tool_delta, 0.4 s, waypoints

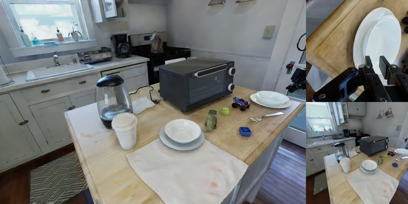R 681 330 697, -65 76 4, -76 -65 4, 20. Camera 404, -3 46 89, 100 6 0

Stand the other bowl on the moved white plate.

R499554418497501499533
